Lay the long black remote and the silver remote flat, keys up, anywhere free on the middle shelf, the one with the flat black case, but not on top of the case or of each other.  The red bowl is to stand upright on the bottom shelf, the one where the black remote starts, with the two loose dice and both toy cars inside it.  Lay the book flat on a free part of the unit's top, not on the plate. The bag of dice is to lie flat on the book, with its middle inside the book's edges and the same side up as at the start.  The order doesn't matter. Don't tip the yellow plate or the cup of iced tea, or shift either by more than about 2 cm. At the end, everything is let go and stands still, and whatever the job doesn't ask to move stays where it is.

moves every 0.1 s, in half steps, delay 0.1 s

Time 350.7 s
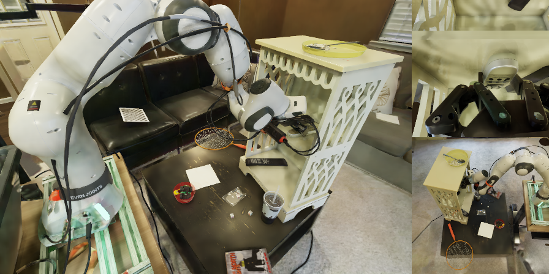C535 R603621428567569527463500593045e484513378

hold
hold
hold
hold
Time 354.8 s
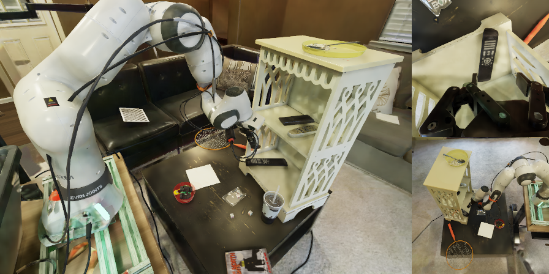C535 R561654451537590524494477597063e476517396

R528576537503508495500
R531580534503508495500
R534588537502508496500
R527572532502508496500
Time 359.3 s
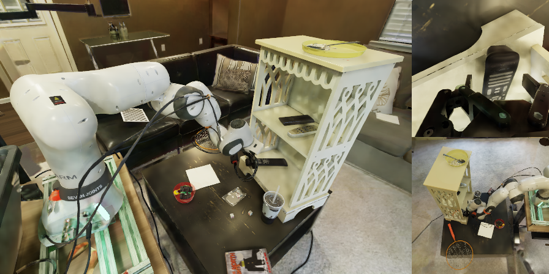C535 R571698463539589522498477597079e474570402

R507504502
R506502501
R504502499
R503502497
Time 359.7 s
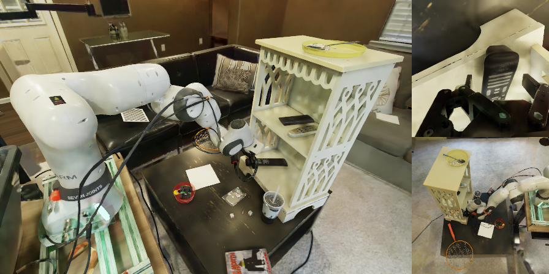C535 R572698463540589522499476597079e474572402

hold
hold
hold
hold
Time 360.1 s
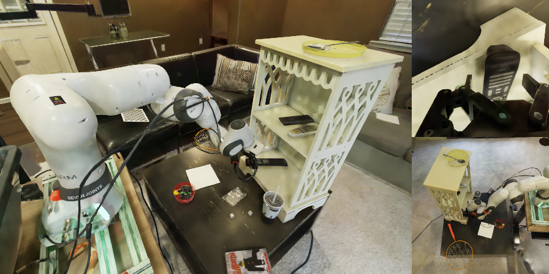C535 R572698463540589522501476597079e474572401

hold
R500498500499500498460
R500498500499500498460
R500498500500500500460
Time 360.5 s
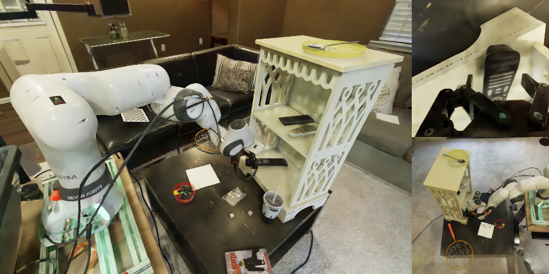C535 R572698463540589522501476597072e474572401

R498498501500500500460
R498498501500500500460
R497498500500500500460
R497498500500500500460
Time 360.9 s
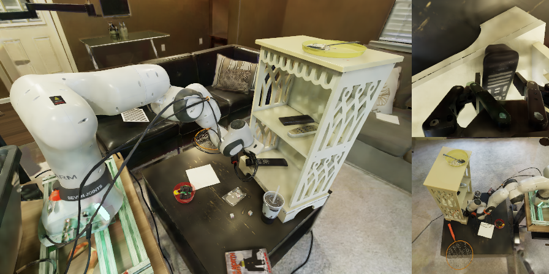C535 R572698463540589522500476597054e474572401

R497496500500500500460
R492478496
R486460493
R464432478
R442406465
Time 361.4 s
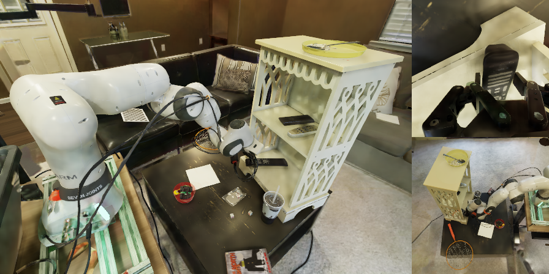C535 R572697463541589522501476597054e474569402

R415386451498496504490
R392372439495494507490
R405394449495494509490
R394392442494492508490
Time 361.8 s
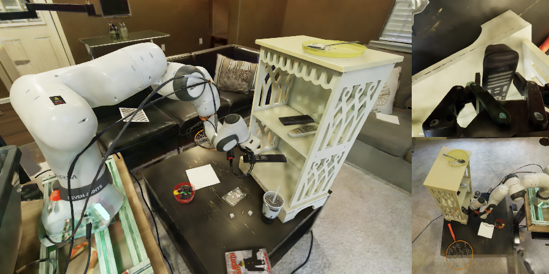C535 R565686459542588522501475597054e475552405

R388386437495492507490
R378374432495490504490
R403398446498492504490
R401390444497490503490
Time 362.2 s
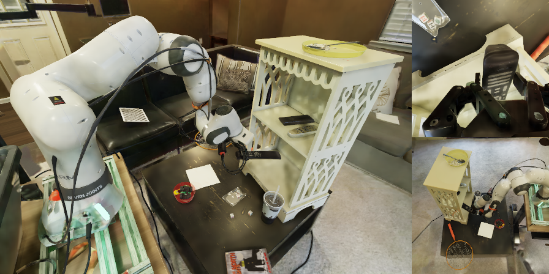C535 R553673452540589521500477597054e474532404

R401380444497490503490
R392368439497488500490
R415390454498488501490
R413382453500488500490
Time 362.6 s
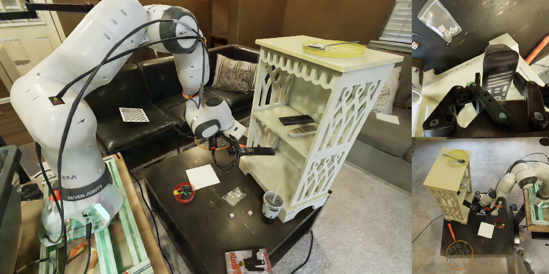C535 R541661445538590520499478598054e471516400

R412374451499486498490
R414360450501484494490
R412350448501482494490
R434380461501484494490
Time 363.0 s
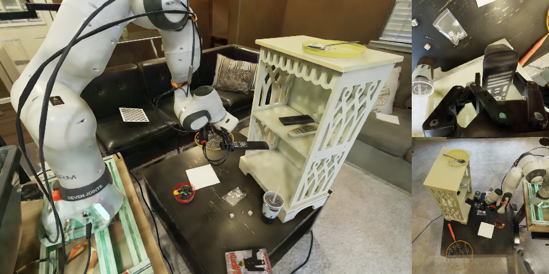C535 R530647440538590521495479598054e465501394

R452384467501484494490
R464386473502482493490
R482384481502480493490
R493382485502480493490
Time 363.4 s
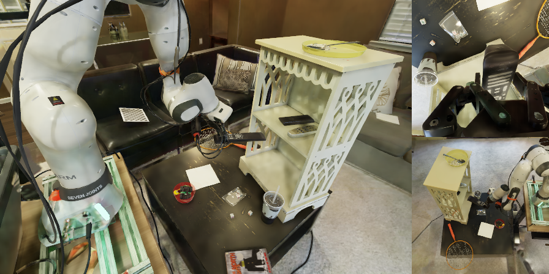C535 R524633436538589524490478597054e458488386

R519384497502478493490
R539388506501476494490
R559404518499478496490
R575420524499478496490
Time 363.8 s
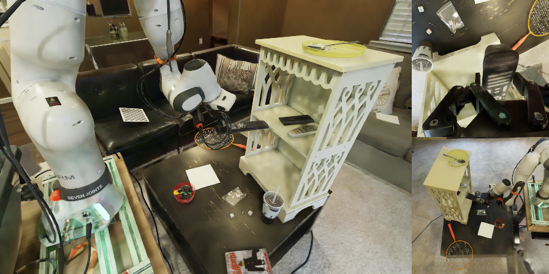C535 R527620436539588528482477596054e453481377

R584432534499480496490
R563452528499484496490
R568464534499484498490
R572474542499484498490
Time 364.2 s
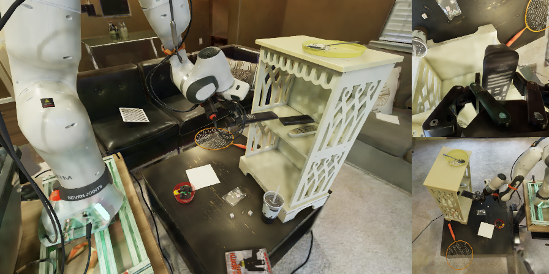C535 R537612438537588530477477595054e453479373

R586478550499482498490
R578482544500484497490
R582492549500486500490
R585500552501486502490
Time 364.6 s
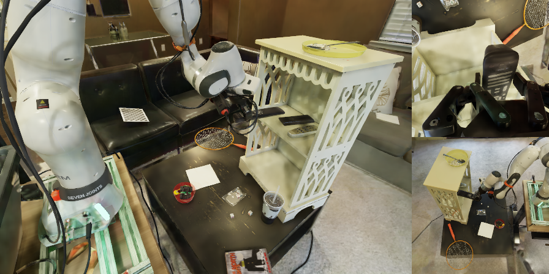C535 R546609443535588531472478594054e457481373

R593504561501484502490e569550508
R575502552503486500490
R578512552501488502490
R575518555503492503490
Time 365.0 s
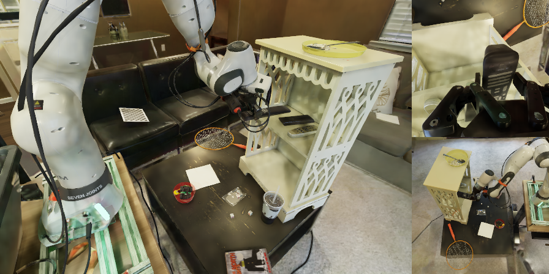C535 R556611448532589533469477592054e464486374

R574518561503492503490
R563514554504492502490
R556512552503492500490
R548508548502492499490
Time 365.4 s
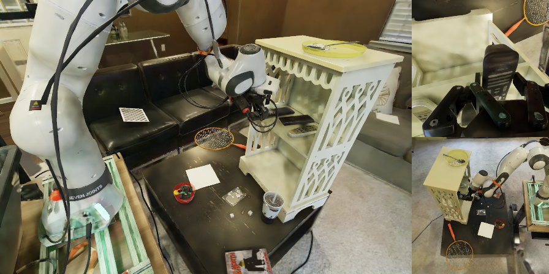C535 R564615453530589533469476592054e470493377

R540506545502492499490
R533506543502494499490
R526508538502494499490
R521504532
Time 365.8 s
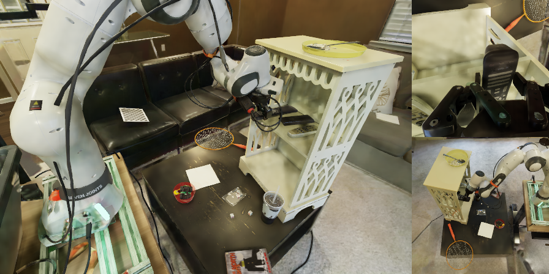C535 R568616457529589534468476592054e473497378

R522502529
R521500525
R521500525
R519502523
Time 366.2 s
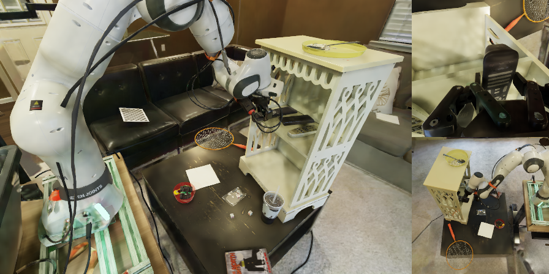C535 R570619459529589534468475591054e475500380

R517498520
R515494518
R513494515
R510494515
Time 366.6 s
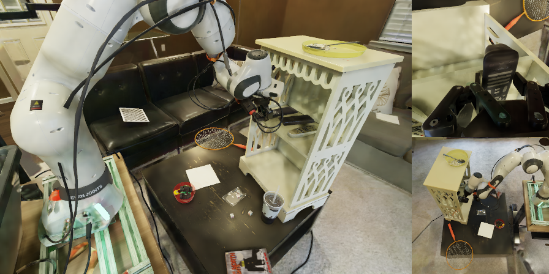C535 R571620460529589535468475591054e476501380

R509494514
R509494514
R509494511
R508496506
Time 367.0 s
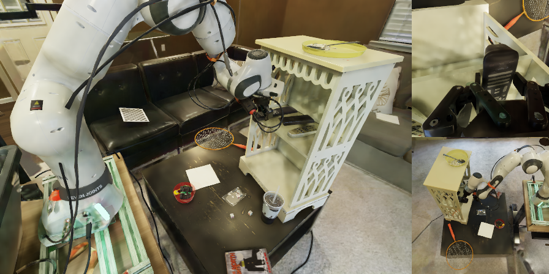C535 R571620462529589535467475591054e476502381

R505496503
R504496499
R500496497
hold
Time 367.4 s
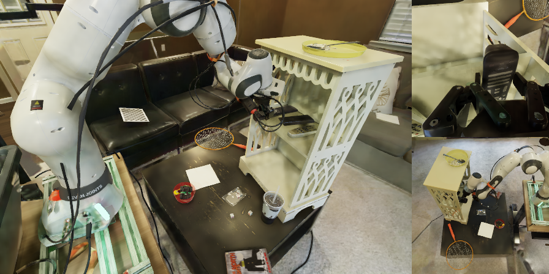C535 R572619462529589535466475591054e476502381

hold
hold
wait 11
R497498497500500500519
R499498498500500500519
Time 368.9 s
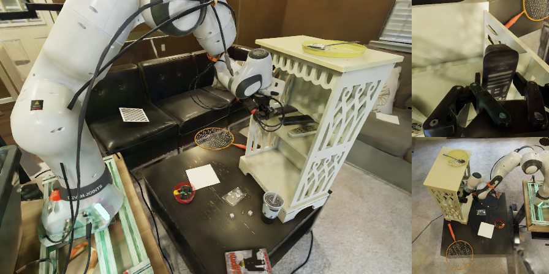C535 R572619462529589535466476591054e476502381

R499498498500500500519
R499498498500500500513
R491486489
R483470480
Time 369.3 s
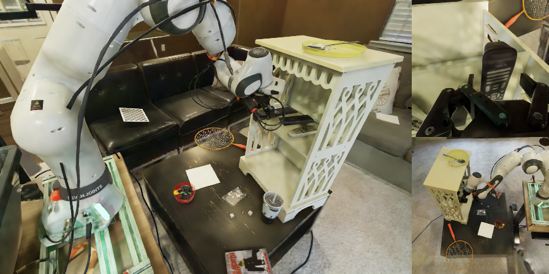C535 R572618462530589535465476591074e476501381

R467448460
R451432442
R440438425497502503500
R432450419497504505500
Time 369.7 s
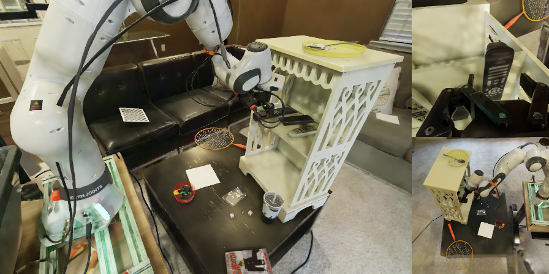C535 R569612457530589534466477591074e472495378

R443470438497502505500
R443494438495502507500
R445510437494504508500
R452516446494504508500
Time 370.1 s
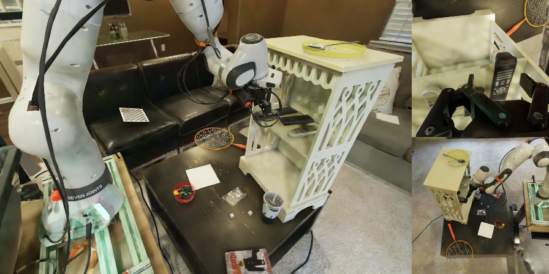C535 R561607447529590531468479592074e465487372

R457528442494504508500
R460536440494506508500
R460546434492506509500
R473534452494506505500
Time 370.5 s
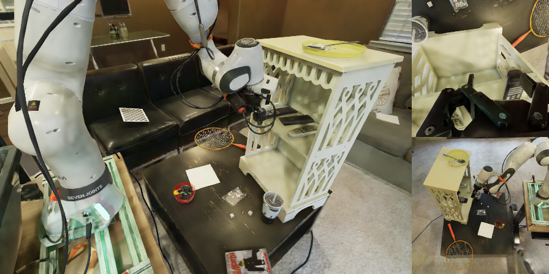C535 R554612437525593527470481594074e463484370

R477540457494506505500
R478546458494506505500
R476556452492506506500
R483546467495506504500
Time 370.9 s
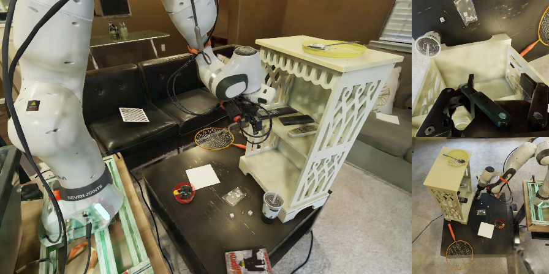C535 R549619429521595522473484595074e462483369

R486554468495506504500
R487562469495506504500
R488576463494506505500
R495564475496506501500
